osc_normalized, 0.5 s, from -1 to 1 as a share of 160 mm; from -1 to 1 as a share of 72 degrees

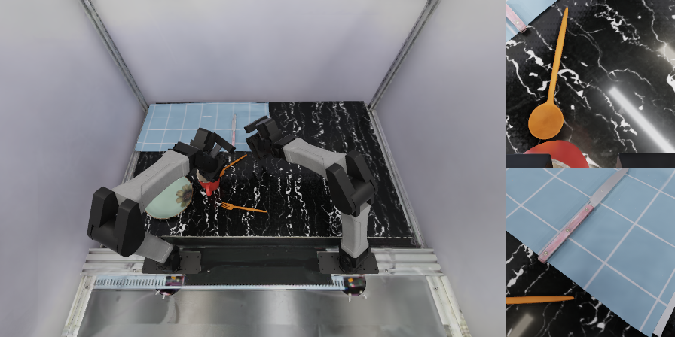R 417 -3 68, 57 41 -71, 59 -81 0, 44. L 287 165 93, 32 -30 -90, -67 -74 0, 9. Camera -116 9 853, 51 1 -86, 0 -100 -1

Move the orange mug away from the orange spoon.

[0.000, 0.000, 0.000, 0.000, 0.000, 0.000, -0.20, 0.010, -0.011, 0.018, -0.005, -0.008, 0.001, 1.00]
